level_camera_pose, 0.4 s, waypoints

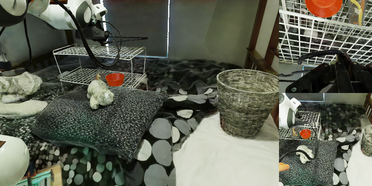R -218 222 1019, 12 80 58, -98 1 19, 7. Camera 617, -2 47 88, 100 5 0
R446555505512580558402501519007

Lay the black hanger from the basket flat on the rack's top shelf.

R432559511507581558401502510000
